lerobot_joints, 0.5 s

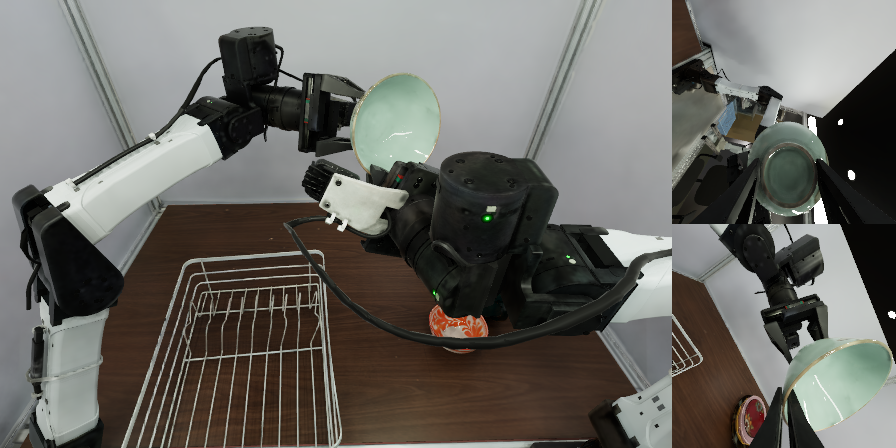R joints 86 83 81 0 68 -61, 186 -41 440, 95 30 -1, 15 -43 89, 5. L joints -41 117 127 -9 76 -109, 266 -38 473, -44 -90 1, 28 -13 95, 54. Camera -170 11 657, 77 0 -63, -1 -100 -1
{"right_j1.pos": 85.6, "right_j2.pos": 83.0, "right_j3.pos": 81.3, "right_j4.pos": -0.2, "right_j5.pos": 67.7, "right_j6.pos": -60.9, "right_grip.pos": 5, "left_j1.pos": -40.5, "left_j2.pos": 117.1, "left_j3.pos": 127.4, "left_j4.pos": -8.7, "left_j5.pos": 75.8, "left_j6.pos": -109.3, "left_grip.pos": 58}

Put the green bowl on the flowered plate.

{"right_j1.pos": 85.6, "right_j2.pos": 83.1, "right_j3.pos": 81.7, "right_j4.pos": -1.8, "right_j5.pos": 67.8, "right_j6.pos": -61.1, "right_grip.pos": 0, "left_j1.pos": -40.5, "left_j2.pos": 117.7, "left_j3.pos": 129.4, "left_j4.pos": -11.9, "left_j5.pos": 75.8, "left_j6.pos": -107.0, "left_grip.pos": 85}
